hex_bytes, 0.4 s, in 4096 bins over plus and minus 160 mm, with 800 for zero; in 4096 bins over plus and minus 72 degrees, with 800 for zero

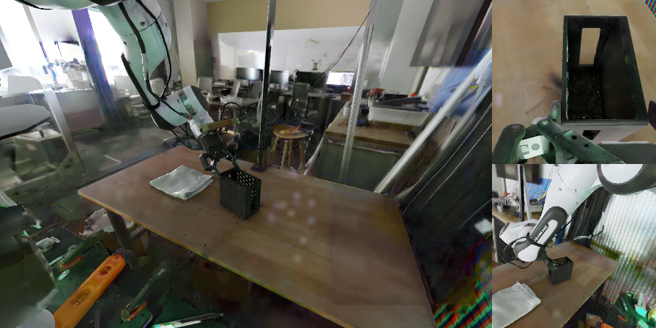R -50 357 621, 51 71 -49, -69 -1 -73, 88. Camera 435, 1 45 89, 100 -3 0

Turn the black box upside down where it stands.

7E78028308047FA804745
